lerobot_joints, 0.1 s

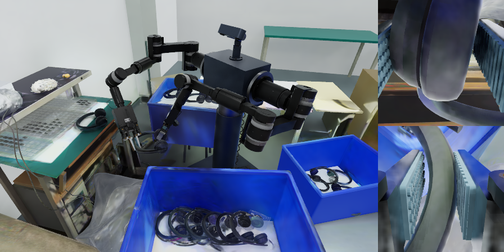R joints 3 80 -42 -51 -70 111, 582 -31 65, 2 68 -73, 100 5 7, 18. L joints -12 87 -79 97 -71 -36, 429 -66 54, 39 -29 -88, 67 74 6, 47. Camera 852 823 775, -47 -68 -56, -83 56 0
{"right_j1.pos": 2.7, "right_j2.pos": 79.6, "right_j3.pos": -42.3, "right_j4.pos": -51.4, "right_j5.pos": -69.8, "right_j6.pos": 110.9, "right_grip.pos": 22, "left_j1.pos": -12.3, "left_j2.pos": 86.9, "left_j3.pos": -79.3, "left_j4.pos": 97.2, "left_j5.pos": -71.2, "left_j6.pos": -36.4, "left_grip.pos": 55}

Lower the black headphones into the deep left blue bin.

{"right_j1.pos": 2.6, "right_j2.pos": 79.6, "right_j3.pos": -42.4, "right_j4.pos": -51.4, "right_j5.pos": -69.8, "right_j6.pos": 111.1, "right_grip.pos": 52, "left_j1.pos": -12.3, "left_j2.pos": 86.9, "left_j3.pos": -79.3, "left_j4.pos": 97.2, "left_j5.pos": -71.2, "left_j6.pos": -36.4, "left_grip.pos": 33}
